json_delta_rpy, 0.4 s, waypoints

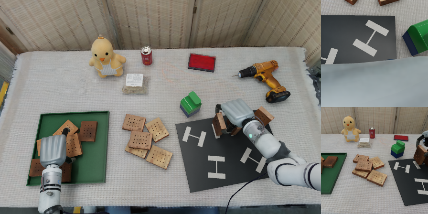R 484 -248 110, -7 50 -86, 99 15 1, 65, tips -21 85 135, -30 139 150, -37 81 95, -41 87 70, -53 92 57. L 421 333 77, 35 -19 -92, 93 18 32, 97, tips 1 69 142, 11 156 147, 23 82 97, 37 84 82, 59 86 88. Camera 197 -27 902, 41 1 -91, -3 -100 -2

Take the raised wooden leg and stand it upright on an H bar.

{"right": {"position": {"x": 0.7, "y": -2.5, "z": -9.5}, "rotation": {"roll": -0.6, "pitch": 0.1, "yaw": 0.0}, "grip": 0.20, "thumb": {"thumb_x": 0.0, "thumb_y": -0.2, "thumb_z": 0.2}, "index": {"index_x": 0.0, "index_y": -0.1, "index_z": 0.0}}, "left": {"position": {"x": 1.2, "y": 12.5, "z": -5.7}, "rotation": {"roll": 0.5, "pitch": 0.5, "yaw": 3.3}, "grip": 1.00, "thumb": {"thumb_x": 0.0, "thumb_y": 0.1, "thumb_z": 0.0}, "index": {"index_x": 0.0, "index_y": -0.2, "index_z": 0.0}}}
